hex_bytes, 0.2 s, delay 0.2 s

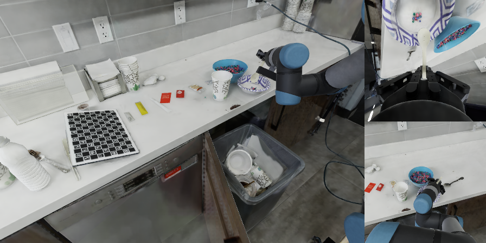R 353 373 832, 8 43 90, -89 -37 26, 11. Camera 507, -4 65 76, 100 6 0

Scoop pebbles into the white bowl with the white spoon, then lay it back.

80780D7F27F47E17E5FFF
